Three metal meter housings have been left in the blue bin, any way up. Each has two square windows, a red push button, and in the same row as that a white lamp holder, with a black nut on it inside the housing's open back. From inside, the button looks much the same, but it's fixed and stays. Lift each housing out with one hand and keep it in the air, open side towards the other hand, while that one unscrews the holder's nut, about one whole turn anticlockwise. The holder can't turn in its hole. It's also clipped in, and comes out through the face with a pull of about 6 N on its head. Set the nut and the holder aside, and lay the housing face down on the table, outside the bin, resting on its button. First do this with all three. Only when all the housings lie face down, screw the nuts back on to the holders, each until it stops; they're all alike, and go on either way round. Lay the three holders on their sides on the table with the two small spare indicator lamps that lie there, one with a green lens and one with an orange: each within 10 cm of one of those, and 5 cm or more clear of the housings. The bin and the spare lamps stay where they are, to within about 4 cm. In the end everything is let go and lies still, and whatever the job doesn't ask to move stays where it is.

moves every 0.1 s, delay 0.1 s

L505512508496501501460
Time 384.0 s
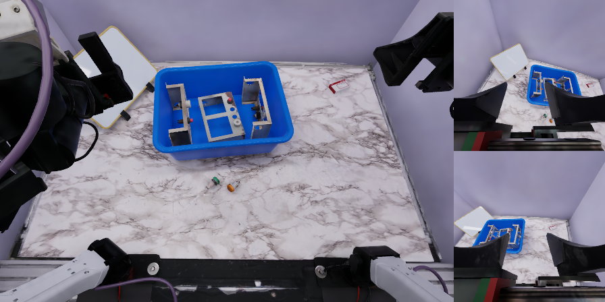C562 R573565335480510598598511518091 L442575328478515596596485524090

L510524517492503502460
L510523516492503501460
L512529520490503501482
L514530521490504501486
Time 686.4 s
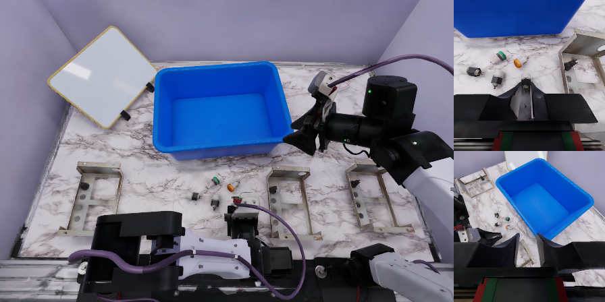C562 R536620329420540545550501587042 L510672300496532595600499504021

L492500501505500506490
L492500501504500506490
L494499501503500505490
L494499501501500504490
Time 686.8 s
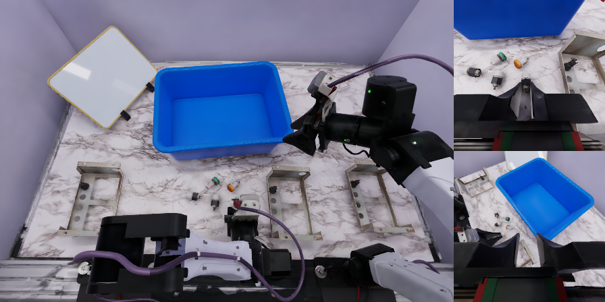C562 R536620329420540545550502587042 L510672300496528596600500504021

L495499501500500503490
L497499501
L498499501
L498499501
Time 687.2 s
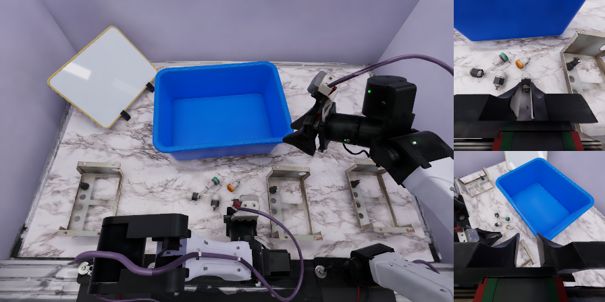C562 R536620329420540545550502587042 L509672300496528596600502504021

hold
hold
L500499500500500500520
L501499499500500500520
L501499499500500500519
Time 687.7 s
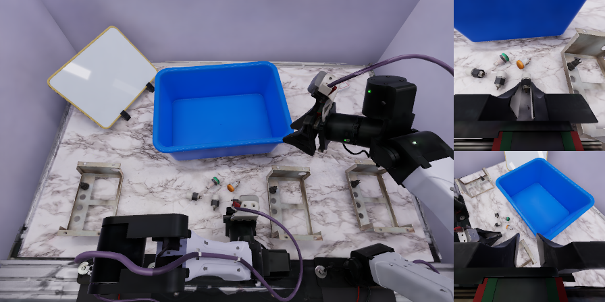C562 R536620329420540545550502587042 L508672300495528596600503504038

L502499500
L502499500
L503499500
L503499500
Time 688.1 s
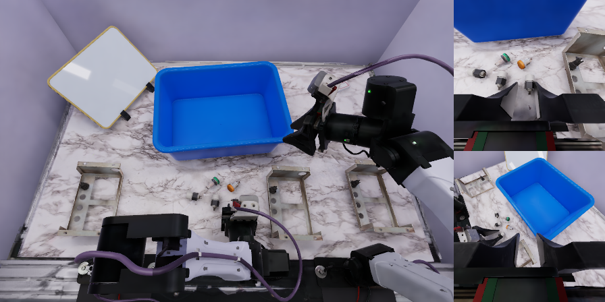C562 R536620329420540545550502587042 L508672300495528596600504504039

L503499500
L503499500
L500486495500500501500
L496473491500500503500
L497459485
L499449480
L499443473498502499500
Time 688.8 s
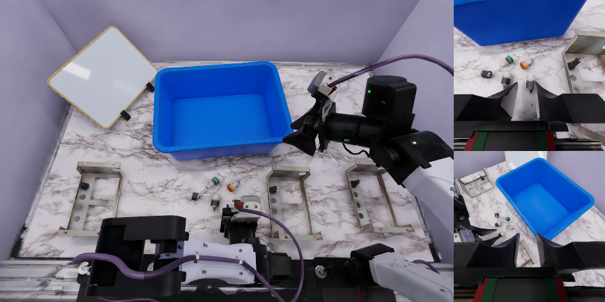C562 R536620329420540545550502587042 L508665297494527596600508504039

L498442468497502499500
L499444463496503498500
L503447462496503497500
L500462474497502498500
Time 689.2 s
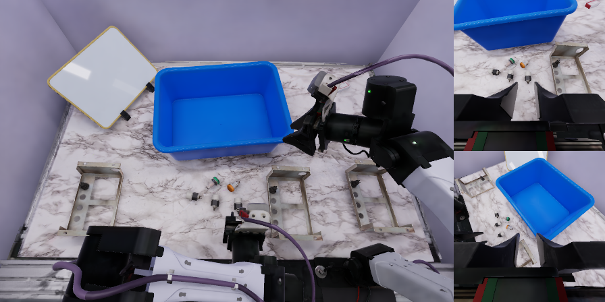C562 R536620329420540545550502587042 L511650287500530595600505499039

L495476487
L490488497
L493492499
L496492500
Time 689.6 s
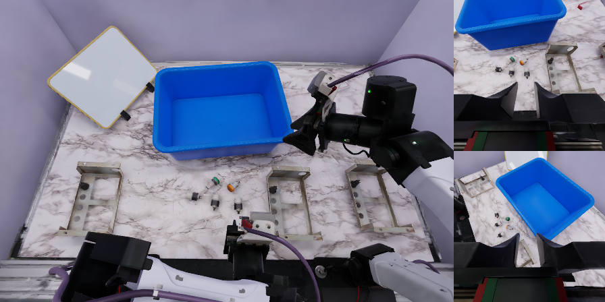C562 R536620329420540545550502587042 L510646283500531595600506498039

L497493500
L499495500
L501497499
hold
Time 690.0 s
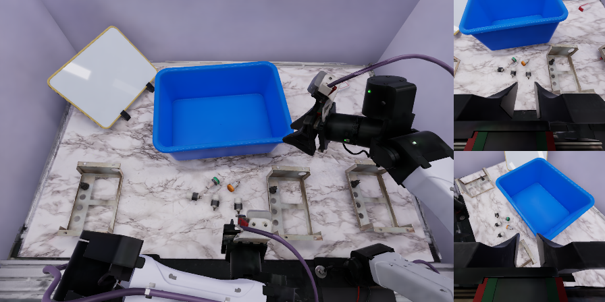C562 R536620329420540545550502587042 L509644283500532595600504498039

hold
hold
hold
hold
hold
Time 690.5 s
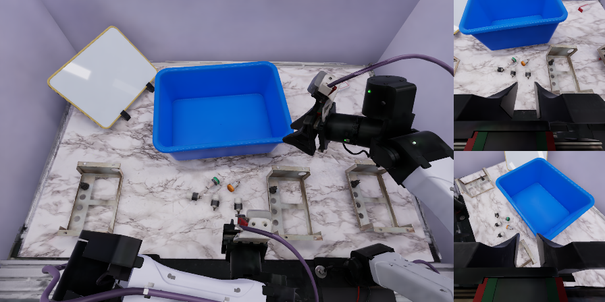C562 R536620329420540545550502587042 L510643283500532595600504498039

hold
hold
hold
hold
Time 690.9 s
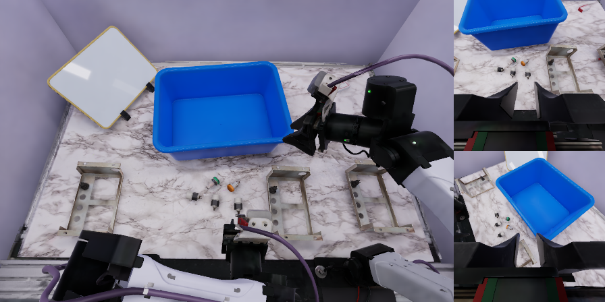C562 R536620329420540545550502587042 L510643283500532595600504498039

hold
hold
hold
hold
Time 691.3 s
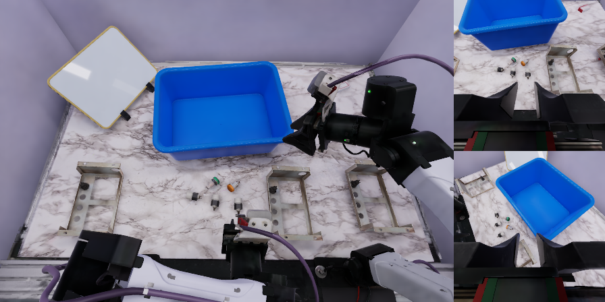C562 R536620329420540545550502587042 L510643283500532595600504498039

hold
hold
hold
hold
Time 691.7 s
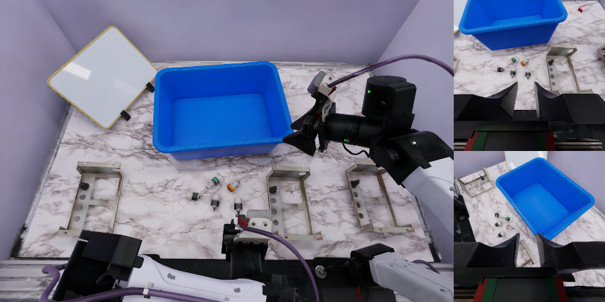C562 R536620329420540545550502587042 L510643283500532595600504498039

done
